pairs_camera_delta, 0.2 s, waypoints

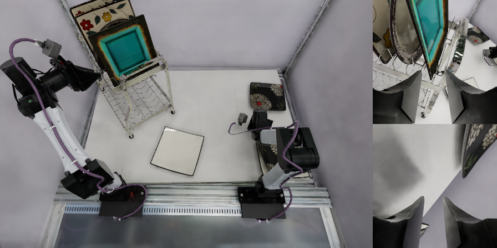R 419 0 1058, 37 -25 89, 22 -91 -35, 29. L -320 -176 695, 64 -61 46, 76 44 -48, 38. Camera 969, -1 -49 -87

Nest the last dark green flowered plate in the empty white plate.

R: position x=+6 y=-43 z=+5 rotation rx=+7.3 ry=-8.9 rz=-11.1 grip=+1 | L: position x=+0 y=+0 z=+0
